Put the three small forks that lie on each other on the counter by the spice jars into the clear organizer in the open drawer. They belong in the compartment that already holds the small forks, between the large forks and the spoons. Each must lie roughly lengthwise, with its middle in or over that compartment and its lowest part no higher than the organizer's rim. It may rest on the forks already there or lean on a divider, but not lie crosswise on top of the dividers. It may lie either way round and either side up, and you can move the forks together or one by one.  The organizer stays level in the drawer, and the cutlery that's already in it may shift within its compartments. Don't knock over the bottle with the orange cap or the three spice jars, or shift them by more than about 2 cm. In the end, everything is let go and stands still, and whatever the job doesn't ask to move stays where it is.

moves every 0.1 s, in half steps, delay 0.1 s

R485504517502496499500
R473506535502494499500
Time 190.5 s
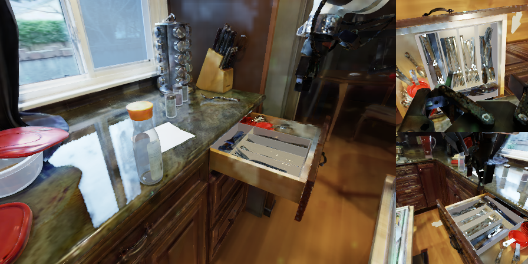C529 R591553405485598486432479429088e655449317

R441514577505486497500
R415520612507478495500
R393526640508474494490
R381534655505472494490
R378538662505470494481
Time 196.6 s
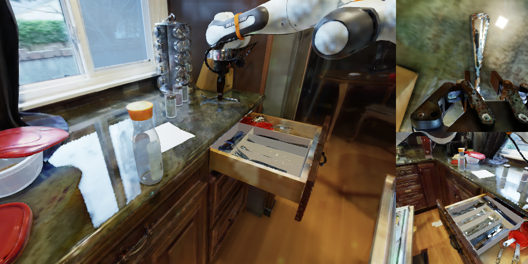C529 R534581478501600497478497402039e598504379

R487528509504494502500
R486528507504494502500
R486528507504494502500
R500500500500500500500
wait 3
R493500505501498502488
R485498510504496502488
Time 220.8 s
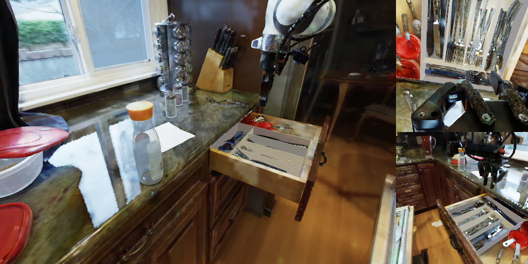C529 R564564418496600500458498409037e635451334

R419526682499478491500
R416530684499478491500
R417530686499478491500
R416532684499478491500
R421546667498482494500
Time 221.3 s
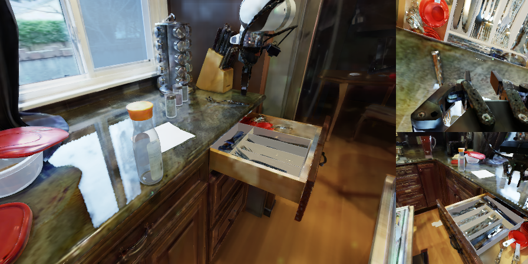C529 R552564446497600500470499405038e616461349

R427562650498488494500
R444572612499492496500
R460574579499494496500
R475558549
R483538531
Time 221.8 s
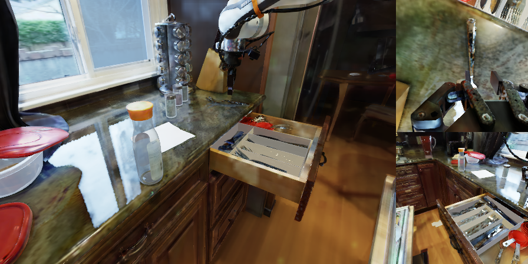C529 R542572465500600500475500403038e604477364

R489522522
R493514517
R494516516
R496520515
R497522514
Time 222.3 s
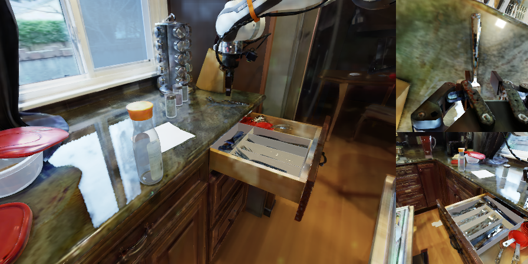C529 R541572467500600500476500403038e602481366

R496518512
R497510507
R497500502
R497494499
R499492496
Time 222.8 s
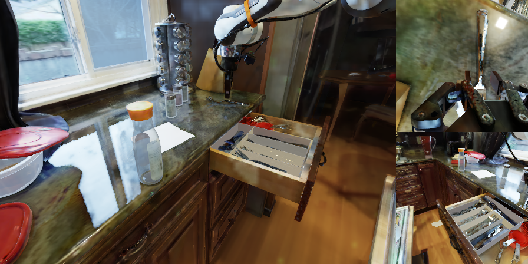C529 R541575469500600499477499403038e602483368

R502496496
R502498496
R504498495
R504498495
R504498495
R504498495
R504500495
R504500495
R504500495
R504498495
R502498496
hold
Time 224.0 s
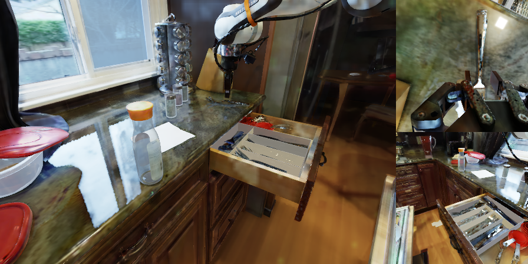C529 R541575468500600499477499403038e602483368

hold
hold
hold
hold
hold
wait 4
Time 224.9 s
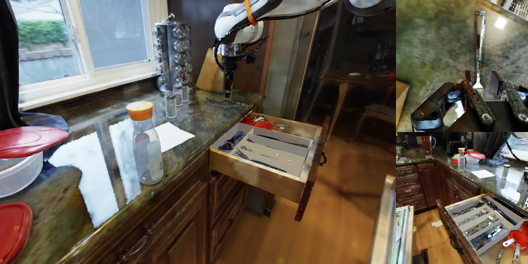C529 R541575468500600499477499403038e602482368

R498510501
R499518498500496500500
R499530498
R497540499501492502500
R497542502501494502500
R496544505
R496536508
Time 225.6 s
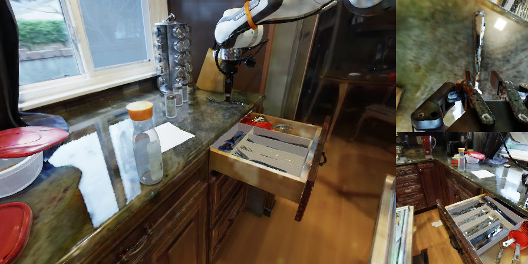C529 R541579466500600498478499402038e602483368

R494528509
R494520509
R494514509
R494510509
R494510509
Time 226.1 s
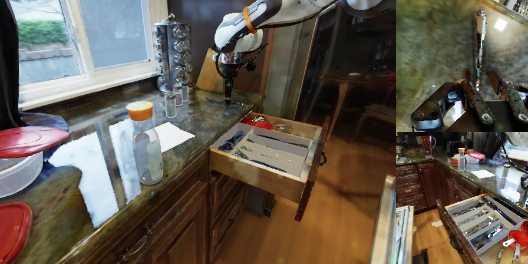C529 R542582466501600499479499402038e601483368

R494510509
R494508509
R496508508
R497504507
R497504507
R497504507
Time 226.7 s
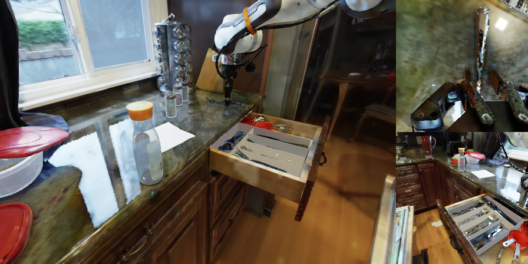C529 R541583467500600499480499402038e601484368

R499504506
R498504504
R499504503
hold
hold
hold
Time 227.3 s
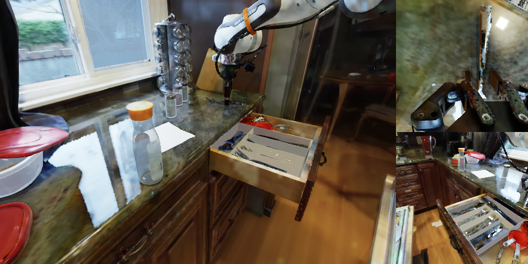C529 R541583468499600499480499402038e601484369

R501504497
R499502498499500498488
R496502498499500498488
R500500500500500500500
R500500500500500500509
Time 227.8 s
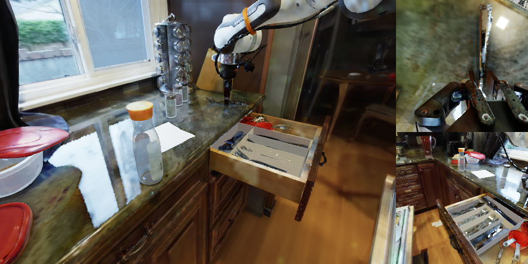C529 R540582468499600500480499402026e601484369

R502500499500500500509
R502500499500500500506
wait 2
R502496496
R501494494499500498500
R501494494499500498465
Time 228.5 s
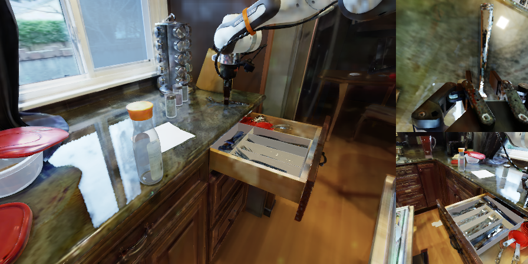C529 R540583468499600500480499402035e601485369

R501494494499500498465
R504494495499500498469
R504496495499500498478
R507496495499500498487
R507496495499500498494
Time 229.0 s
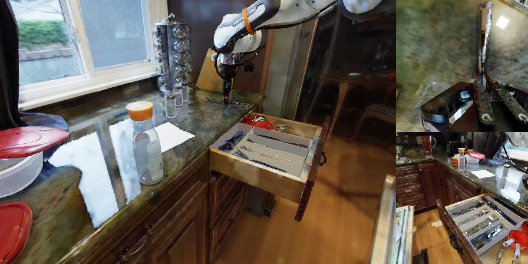C529 R540582468499600500480499402007e601485369

R507496495499500498494
R507496495499500498494
R507496495
R507496495
R507496495
R507496495
R505488497
R502480499
R502464499
